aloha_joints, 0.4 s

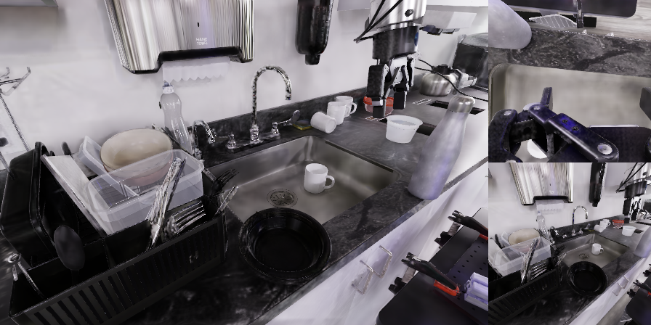R joints 10 -23 9 -138 7 104 9, 345 141 233, -20 -1 -98, -9 100 1, 89. Camera 101 666 405, 73 -46 -50, -54 -84 -3
[0.172, -0.400, 0.154, -2.403, 0.122, 1.816, 0.162, 1.00]

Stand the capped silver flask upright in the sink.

[0.127, -0.744, 0.049, -2.522, 0.041, 1.715, 0.034, 1.00]
